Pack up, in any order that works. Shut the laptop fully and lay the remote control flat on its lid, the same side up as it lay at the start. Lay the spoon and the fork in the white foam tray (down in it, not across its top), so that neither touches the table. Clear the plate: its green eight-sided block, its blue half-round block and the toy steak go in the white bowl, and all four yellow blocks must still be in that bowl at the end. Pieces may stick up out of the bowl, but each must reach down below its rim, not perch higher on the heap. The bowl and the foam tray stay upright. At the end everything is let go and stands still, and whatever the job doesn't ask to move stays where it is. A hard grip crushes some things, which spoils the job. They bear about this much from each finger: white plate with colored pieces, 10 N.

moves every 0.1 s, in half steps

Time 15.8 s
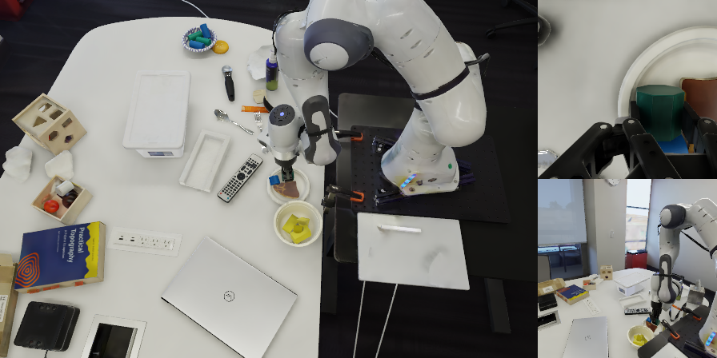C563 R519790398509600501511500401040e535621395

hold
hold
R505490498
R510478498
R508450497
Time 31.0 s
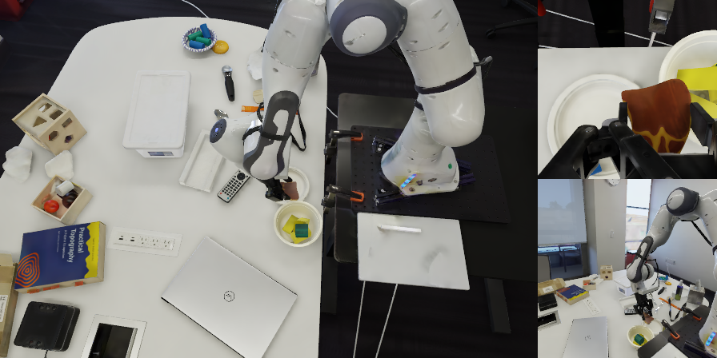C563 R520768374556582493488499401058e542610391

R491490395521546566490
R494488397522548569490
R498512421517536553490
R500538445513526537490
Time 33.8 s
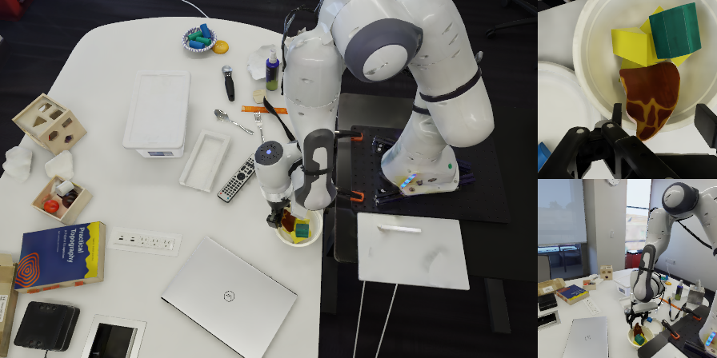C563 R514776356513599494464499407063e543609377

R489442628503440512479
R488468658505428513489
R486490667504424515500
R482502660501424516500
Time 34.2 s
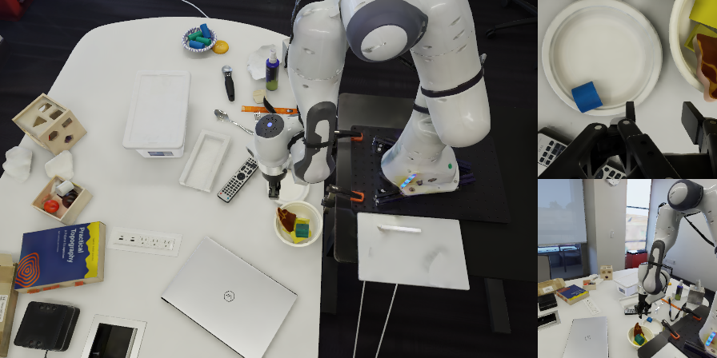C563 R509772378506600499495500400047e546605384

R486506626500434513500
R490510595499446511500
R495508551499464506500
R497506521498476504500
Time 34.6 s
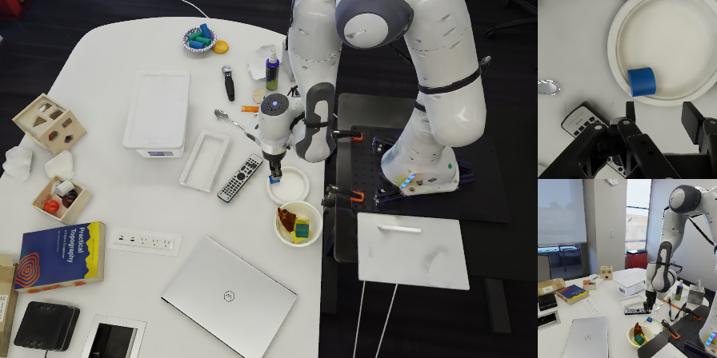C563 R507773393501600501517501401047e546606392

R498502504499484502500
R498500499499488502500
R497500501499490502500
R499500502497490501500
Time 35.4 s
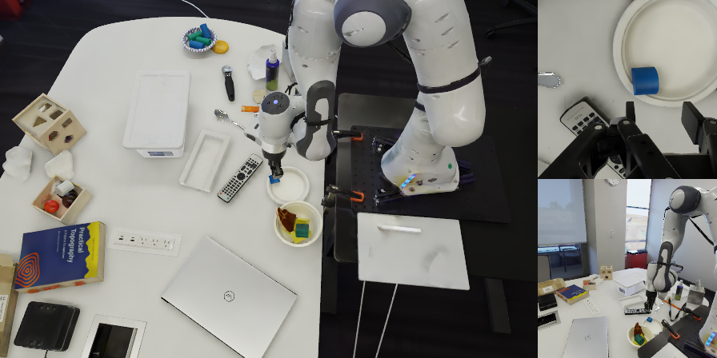C563 R507773394500600500524500403047e546606393

hold
hold
hold
hold
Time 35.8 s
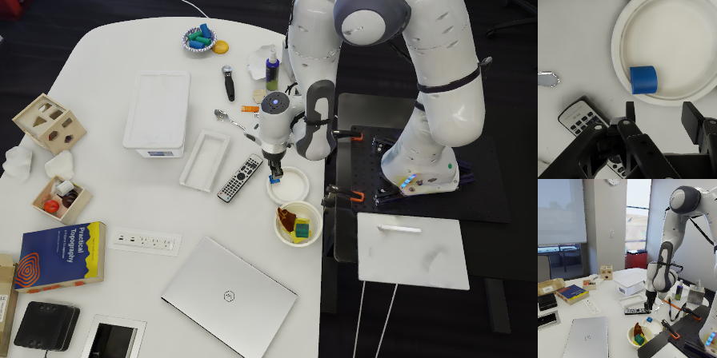C563 R507773393500600500524500403047e546607394

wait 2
R503522508500486500500
R502544514500470500500
R501568516500474500500
R496586518502484501500
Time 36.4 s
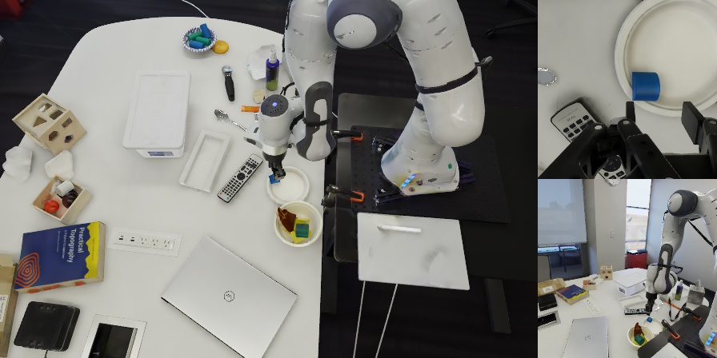C563 R508778394502600500533499406047e543610395

R492580512501492503500
R492568507503496504500
R491552505502498505500
R492540503502498505500
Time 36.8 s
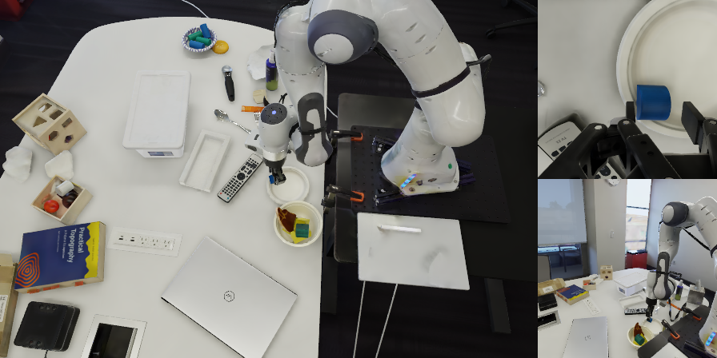C563 R508787395503600499535498406047e537619396

R491524505504498506500
R492512507504498506500
R492504507505498504500
R493500505
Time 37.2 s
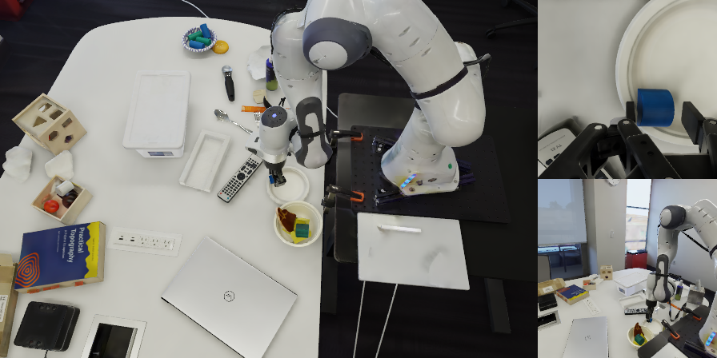C563 R508790394502600499536498407047e535622396

R493498505505500504490
R493498505505500504490
R496498505503500504465
R497500501501502503473
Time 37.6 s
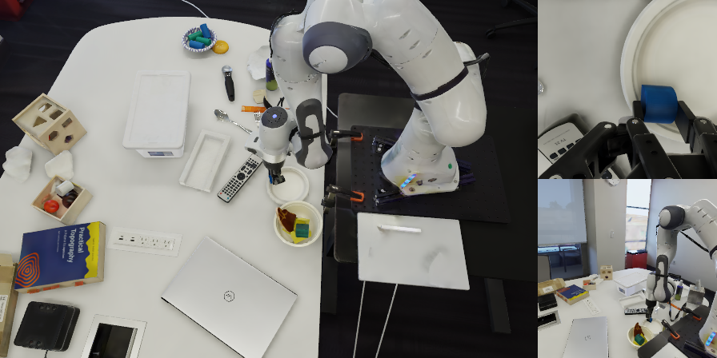C563 R507790395501600500537500407033e534622394

R500500500499502502475
R502500501500504500478
R503500499500504500478
R504500500500504500478
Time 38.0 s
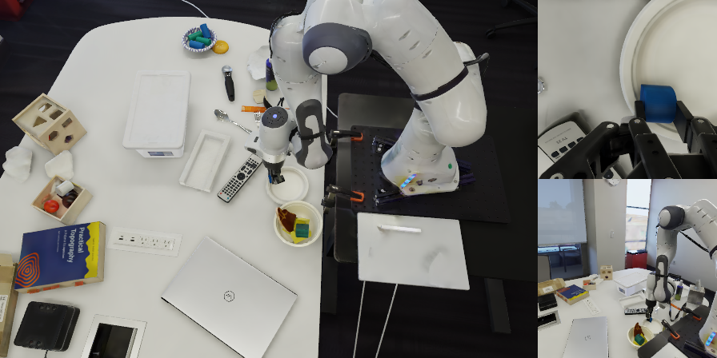C563 R507790395500600500537500407031e534622393

R504500500
R505500498
R504500497
hold
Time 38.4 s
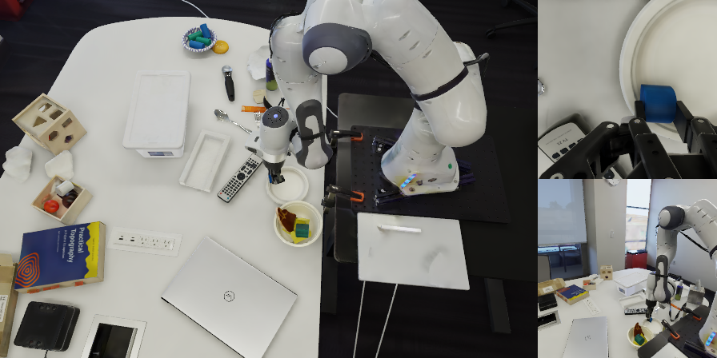C563 R507790395500600500536500407031e534622393

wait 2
R505488498
R508478497
R508450497
R506424496
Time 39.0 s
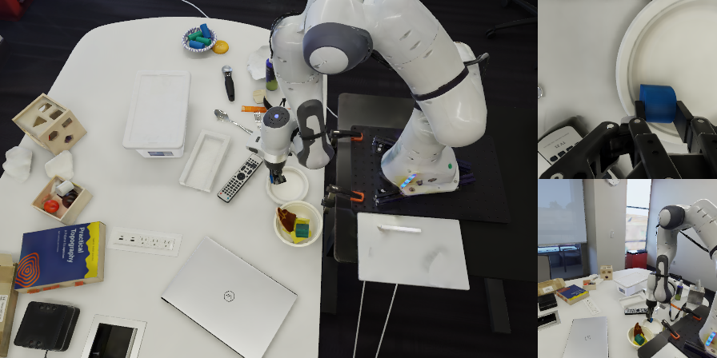C563 R508789395500600500535500406031e535621393

R506388483
R509362471
R515368465
R517380468
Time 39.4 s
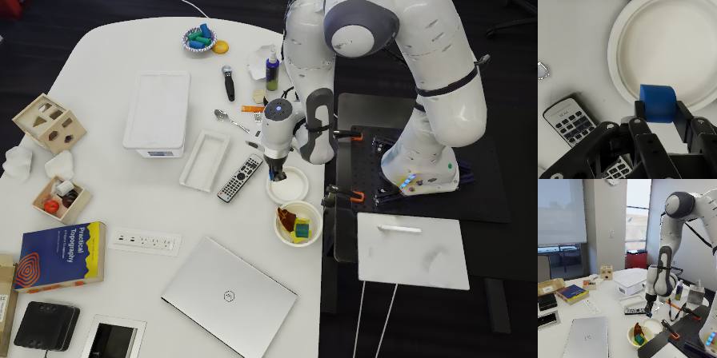C563 R508775391499600500535501406031e543610392

R518414482
R516446494
R513468504
R510480507
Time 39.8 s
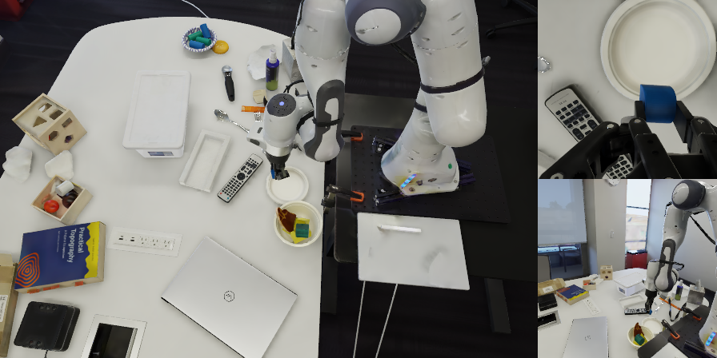C563 R509769389499600500536501407031e549603390

R506484505
R504484506
R500484504
R498486504
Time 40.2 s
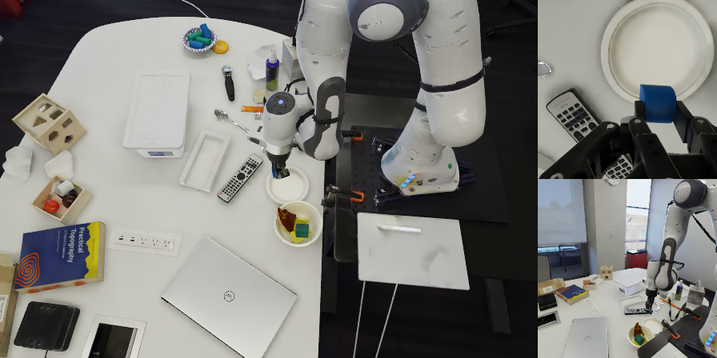C563 R510768389500600500535500406031e550602392

R499492502
hold
hold
R503504499
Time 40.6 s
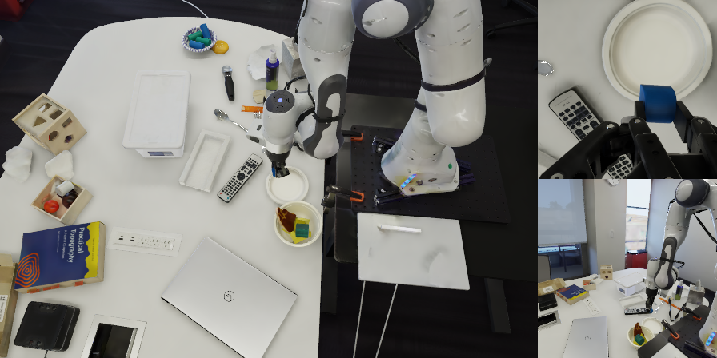C563 R510766389500600500534500406031e552600392

hold
hold
hold
hold
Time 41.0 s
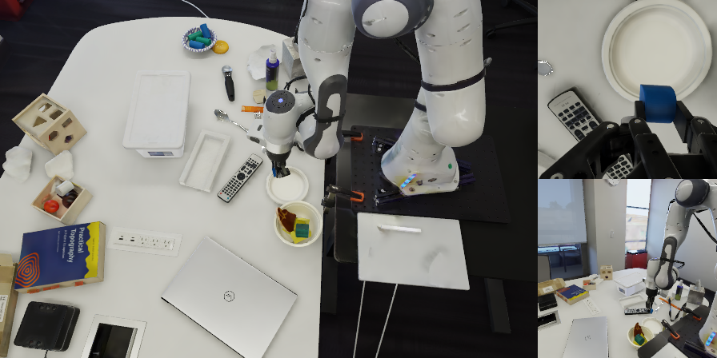C563 R510766389501600500535500406031e552600392

hold
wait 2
R511502481496486494490
R525502461494474488490
R545502431490456480490
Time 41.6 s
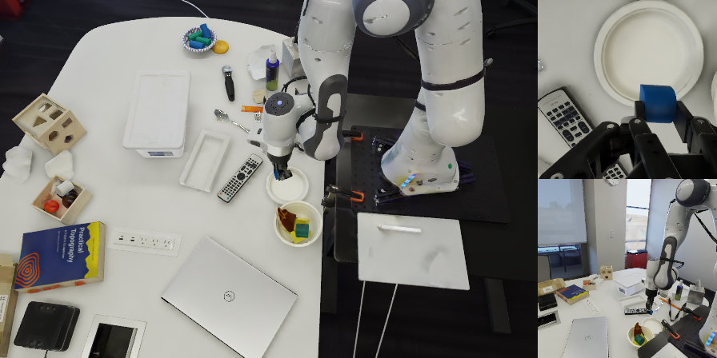C563 R512767386504600499543497410031e552600393

R559500411488442474490
R567496399485434471490
R568494397486432469490
R563500402486430469490
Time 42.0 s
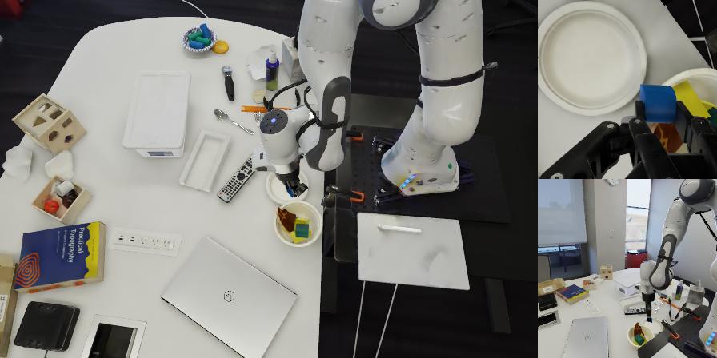C563 R522767372519598496565484426031e553600395

R556508407484430468490
R536542426487450476490
R518572444490468484490
R506584470494484490490
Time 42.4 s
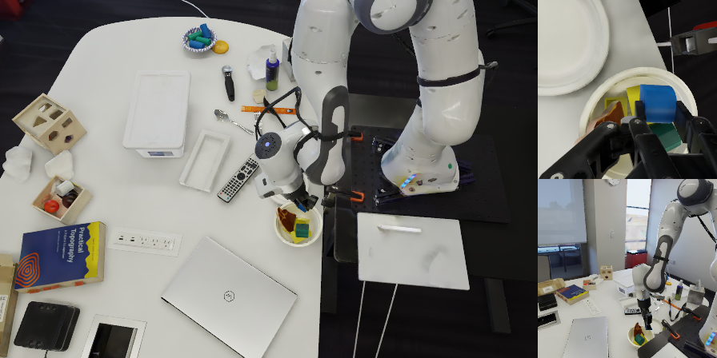C563 R531769359532595497581471450031e549604394

R501586485496492494490
R494574495
R490564497
R487544498
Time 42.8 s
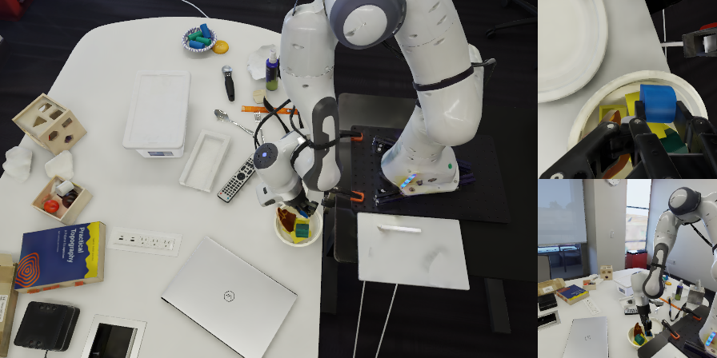C563 R532778359536593497581467452031e541612394

R487530496
R487520496
R486516498
R486514498503500504514
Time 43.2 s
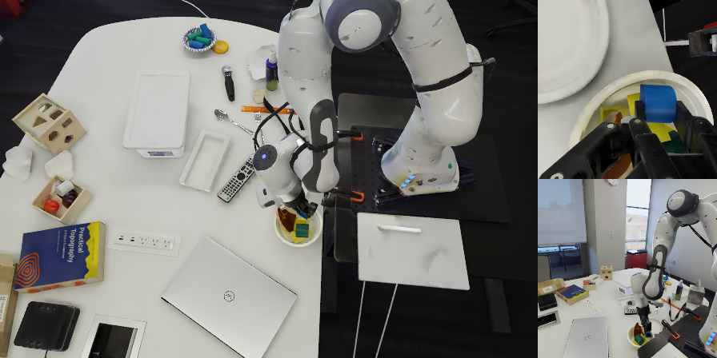C563 R532780358536593496581467452031e540613394

R487514498503500504513
R490512497503500504513
R495510497501502503506
R497506496
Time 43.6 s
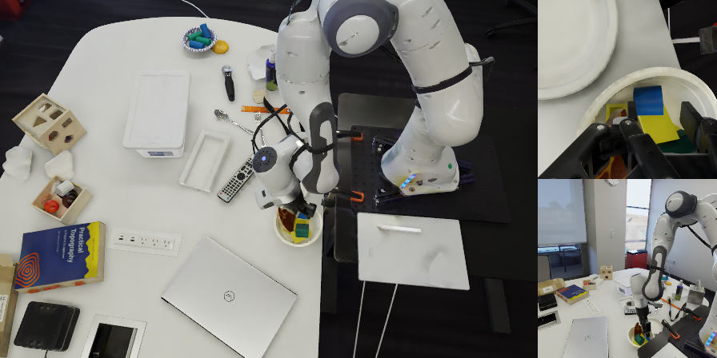C563 R531781358534594497583469453044e539614393

hold
hold
hold
hold
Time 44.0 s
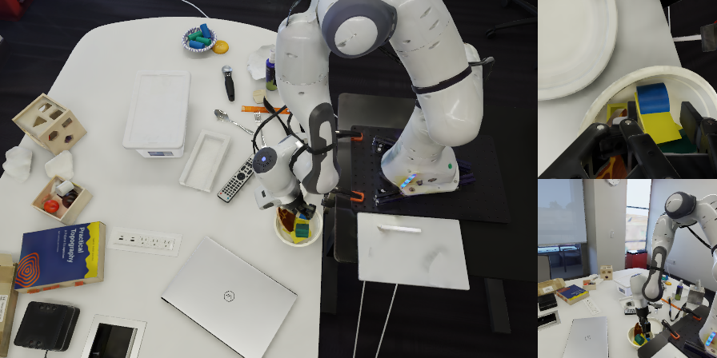C563 R531782358534594497582469452044e539615393

hold
R504484502
R507472503
R499442511
R493414519
R470412561505524503484
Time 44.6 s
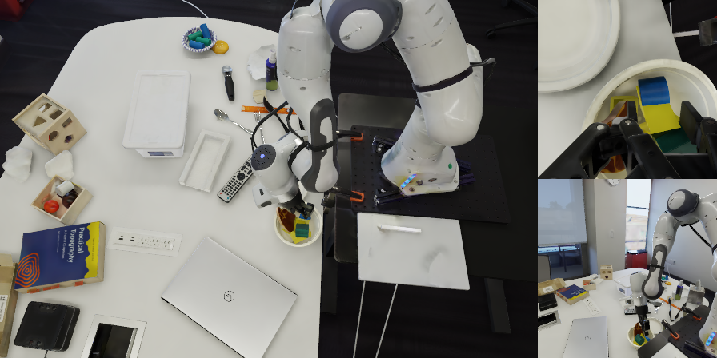C563 R528778358532595496581470450042e541612395

R455418603512546503484
R442444639513562504488
R437468654513570504500
R434486655513572504500
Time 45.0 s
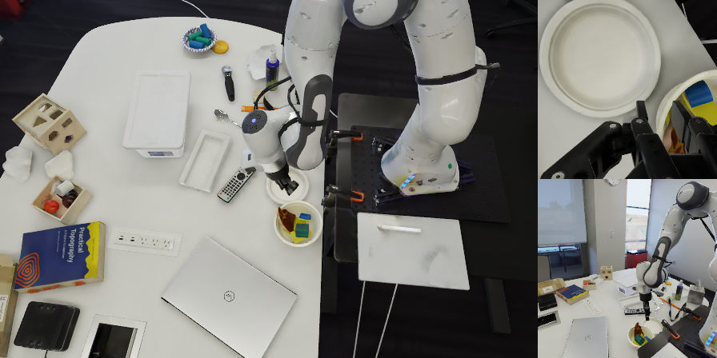C563 R517771378526596494564478427028e548606401

R426498649513574506500
R416502642512574508500
R411506637509574509500
R408512635509576509500
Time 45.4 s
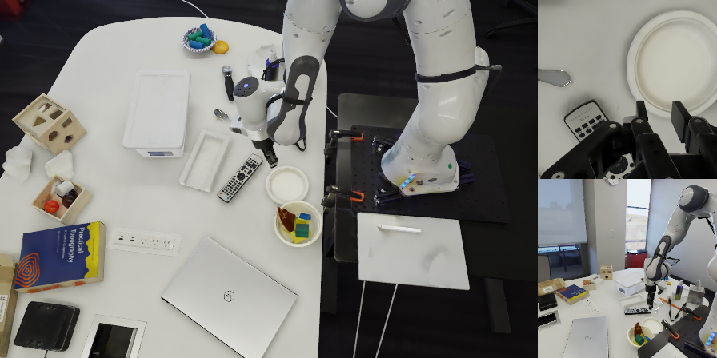C563 R506770400520598494538486408028e550606406

R406518635509576509500
R405522636508576511500
R403524635508576511500
R401526636508576511500
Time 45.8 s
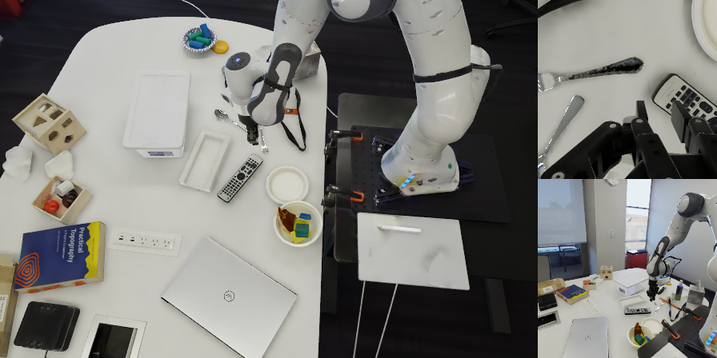C563 R490771425510599495496496400028e548612412

R400526638508576511500
R401526636506574510500
R402526635506572510500
R418524609505560507500
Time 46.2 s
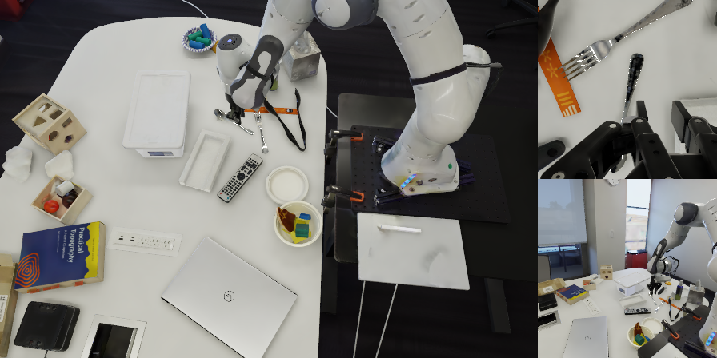C563 R477773447502600500460501408028e544619416

R433522583502548505500
R458520542497530501500
R476514513495518497500
R488508497495510497500
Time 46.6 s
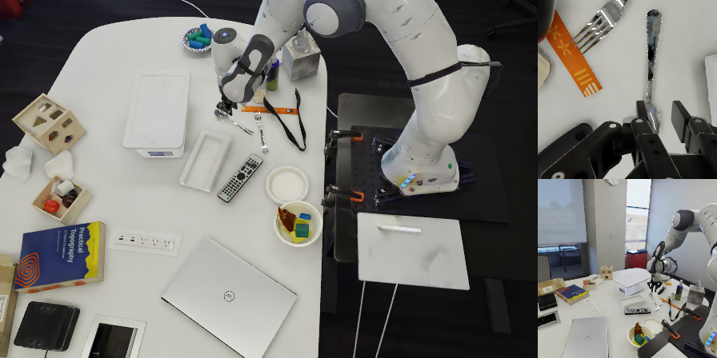C563 R470775456499600502447501415028e541625418

R495504491495506496500
R501502489494504495500
R503500490494504495500
R501500494495502497500
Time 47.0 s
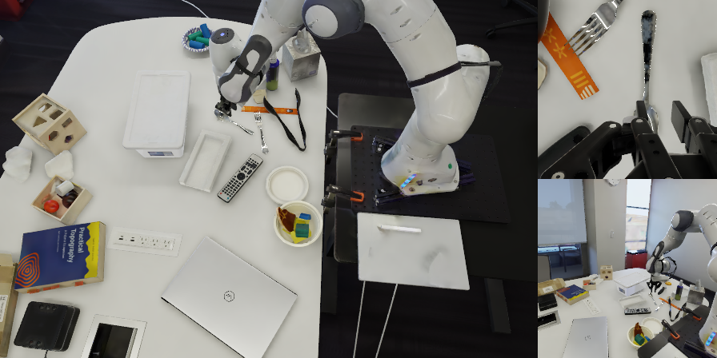C563 R470775455500600501445501416028e541626418

hold
hold
hold
hold
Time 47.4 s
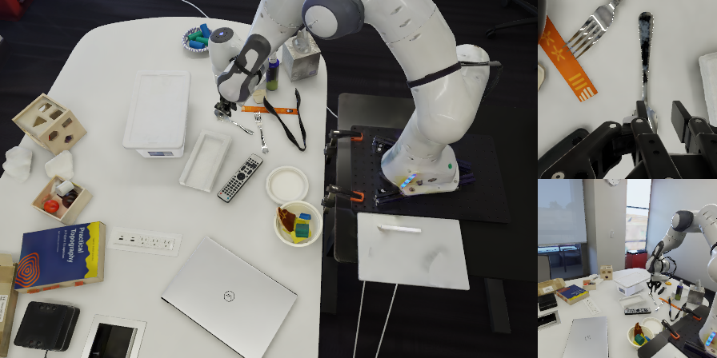C563 R470775455501600500444500417028e540626418

hold
hold
hold
hold
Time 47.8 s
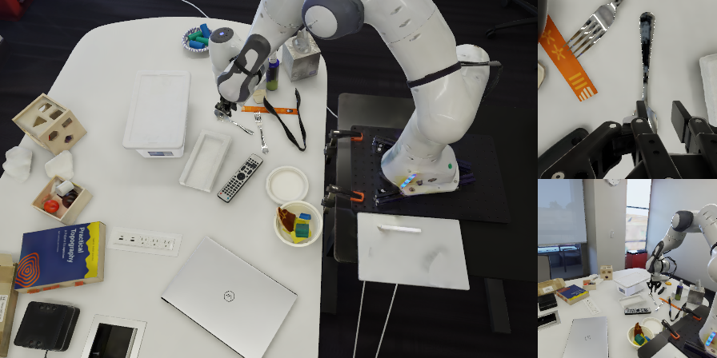C563 R470776455500600500445500416028e540626418

hold
R501528503
R501556503500498500500
R500584504500496500500
